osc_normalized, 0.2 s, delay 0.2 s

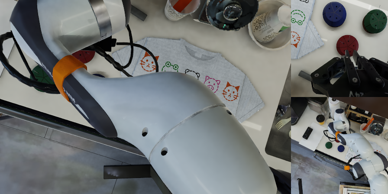R 593 355 263, -25 1 -97, 4 100 0, 17. Camera 439 300 1010, 1 -15 -99, 1 -99 15

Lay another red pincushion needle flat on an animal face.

[-0.074, 0.008, -0.047, 0.000, 0.004, -0.011, 0.62]
